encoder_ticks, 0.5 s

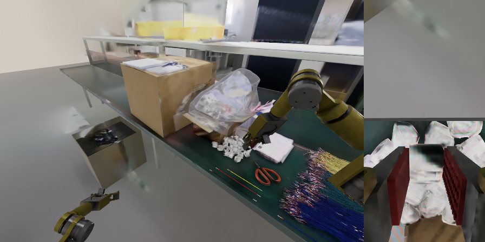R joints -28 72 -138 101 52 -109 45, 560 -297 82, 31 12 -94, -25 97 4, 23. L joints -79 -90 105 -100 19 44 -23, 568 423 -274, 74 1 -67, 2 -100 1, 83. Torso joints 27. Base. Camera 52 -2 533, 85 0 -53, 0 -100 -1
1733,2865,472,3196,2635,809,2559,23,1145,1022,3242,907,2267,2550,1784,83,27,0,0,2048

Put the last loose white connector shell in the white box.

1765,2701,545,3157,2800,945,2308,17,1145,1022,3242,907,2267,2550,1784,83,27,0,0,2048
